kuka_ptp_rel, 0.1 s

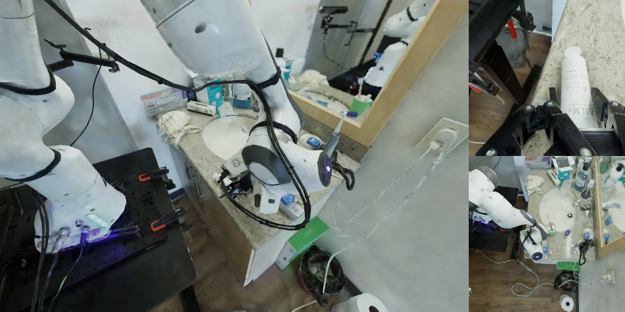R joints -30 29 -1 -123 27 112 18, 385 -114 19, -27 64 -72, 93 36 -3, 46. Camera 209 -441 518, 37 61 -70, 86 -50 1

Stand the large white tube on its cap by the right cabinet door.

PTP_REL {A1 0.19, A2 -0.07, A3 -0.08, A4 -0.08, A5 -0.07, A6 0.14, A7 -0.04}
GRIP(5.1)
